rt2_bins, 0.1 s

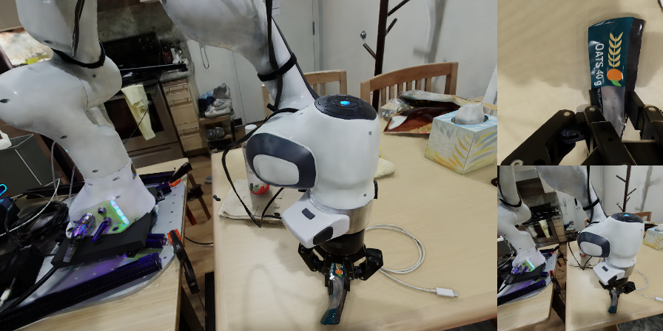R 439 -318 18, -1 0 -100, 88 -48 -1, 32. Camera 298 -599 480, 6 85 -52, 97 -17 -17

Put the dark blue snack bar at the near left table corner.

0 129 127 137 127 128 129 255
